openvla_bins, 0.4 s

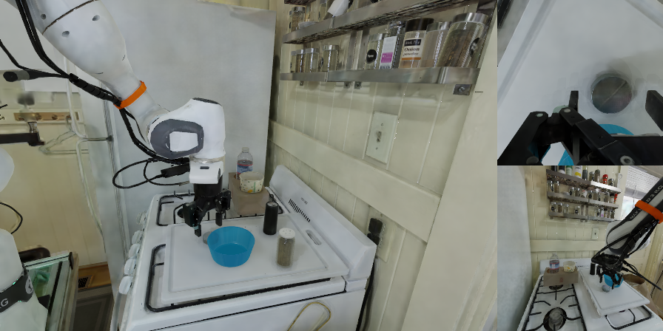R -111 174 700, -4 94 34, 69 -22 69, 68. Camera 504, 4 -94 -33

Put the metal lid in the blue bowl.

128 128 128 128 128 128 199
